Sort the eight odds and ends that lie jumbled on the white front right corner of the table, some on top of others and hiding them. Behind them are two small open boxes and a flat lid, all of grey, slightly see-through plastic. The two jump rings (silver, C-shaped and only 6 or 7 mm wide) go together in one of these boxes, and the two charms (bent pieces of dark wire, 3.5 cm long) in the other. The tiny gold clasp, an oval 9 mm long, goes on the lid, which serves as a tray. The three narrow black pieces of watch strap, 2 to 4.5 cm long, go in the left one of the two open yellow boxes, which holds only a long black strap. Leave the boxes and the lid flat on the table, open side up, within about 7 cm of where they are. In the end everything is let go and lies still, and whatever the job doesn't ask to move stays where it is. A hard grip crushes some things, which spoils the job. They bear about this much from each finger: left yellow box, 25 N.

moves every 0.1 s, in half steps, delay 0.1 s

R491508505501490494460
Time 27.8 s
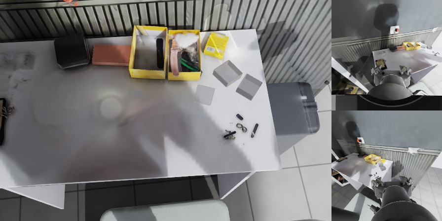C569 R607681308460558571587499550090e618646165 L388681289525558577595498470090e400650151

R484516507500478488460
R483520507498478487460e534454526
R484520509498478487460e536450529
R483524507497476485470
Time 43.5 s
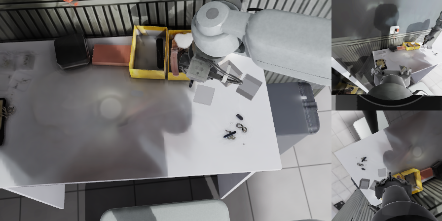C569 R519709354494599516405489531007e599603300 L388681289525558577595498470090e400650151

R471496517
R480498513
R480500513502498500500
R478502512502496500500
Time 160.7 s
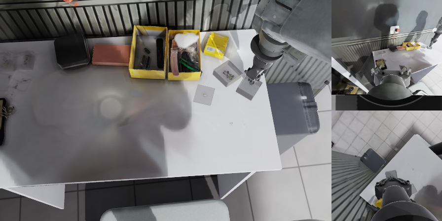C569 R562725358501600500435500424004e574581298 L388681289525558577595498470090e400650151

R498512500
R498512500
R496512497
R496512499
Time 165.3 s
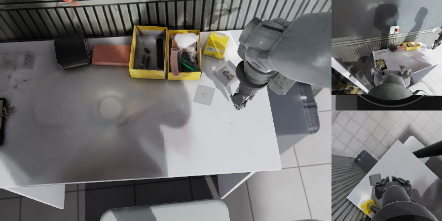C569 R552722339500600500435500424015e573572291 L388681289525558577595498470090e400650151

R492502490
R490502488
R492502490
R492502490
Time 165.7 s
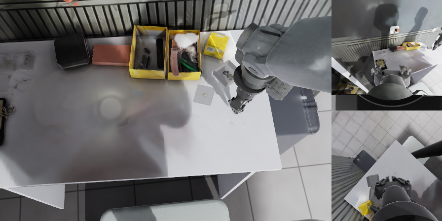C569 R550723336500600500435500424015e572572291 L388681289525558577595498470090e400650151

R493500493
R493500493
R495500495
R495500493
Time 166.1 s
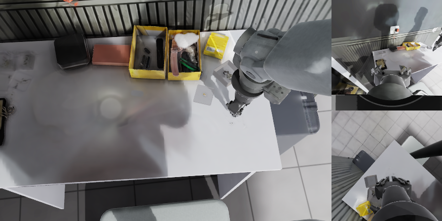C569 R549724334500600500435500424015e572571290 L388681289525558577595498470090e400650151

R495500495
R493500495e508502499
R494500497e510502500
R495502493
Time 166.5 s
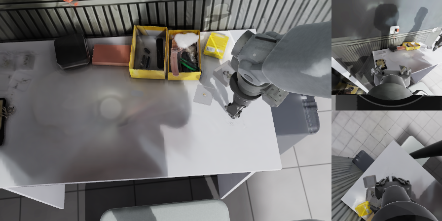C569 R548725333500600500435500424015e572571290 L388681289525558577595498470090e400650151

R497502491
R495502491
R495502493
R495502493
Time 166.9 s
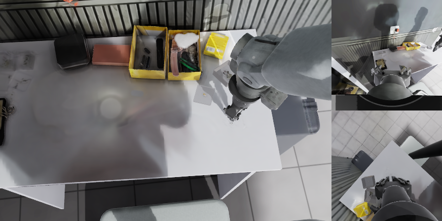C569 R547725332500600500435500424015e573572290 L388681289525558577595498470090e400650151

R495502493
R496502497
hold
hold
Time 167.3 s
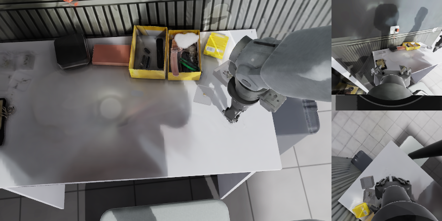C569 R547726331500600500435500424015e573572290 L388681289525558577595498470090e400650151

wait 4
R500502500
R502506498
R503508496
R503510494
R503510494
R505510495
